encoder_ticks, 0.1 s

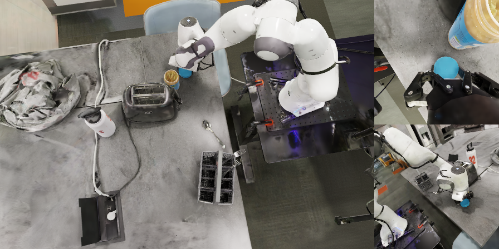R joints -16 33 -13 -121 36 148 58, 493 -254 15, 7 18 -98, 89 -45 -2, 74. Camera 602 407 1423, -5 -26 -97, -98 17 0
1869,2429,1899,671,2453,3729,2703,74

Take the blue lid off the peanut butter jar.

1853,2439,1912,677,2469,3740,2681,33
